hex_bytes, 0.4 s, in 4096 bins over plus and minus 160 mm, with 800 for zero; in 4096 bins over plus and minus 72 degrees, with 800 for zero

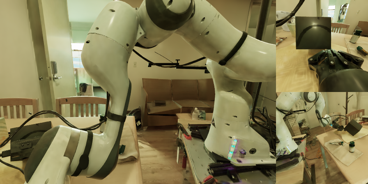R -323 340 443, -50 26 83, 86 0 52, 2. Camera 415, 0 22 98, 100 -1 0

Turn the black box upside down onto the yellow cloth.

7EA8018038047F980AFFD
